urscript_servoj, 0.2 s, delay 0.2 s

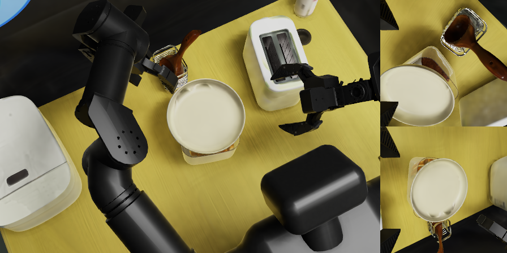R joints -9 -133 10 -158 -84 9 2, 317 -130 244, 41 49 -77, 91 -26 31, 108. L joints 66 167 56 -57 74 71 -73, 490 94 204, -33 -29 -90, -69 -57 44, 108. Camera 27 241 1360, 28 -14 -95, -45 -89 0
servoj([-0.1576, -2.3245, 0.1701, -2.7637, -1.4599, 0.1658, 0.0270]) # right
rq_move(0) # right
servoj([1.1584, 2.9066, 0.9858, -0.9870, 1.2871, 1.2413, -1.2772]) # left
rq_move(0) # left

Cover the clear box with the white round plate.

rq_move(1) # right
servoj([1.1521, 2.9056, 0.9829, -0.9895, 1.2887, 1.2409, -1.2763]) # left
rq_move(1) # left
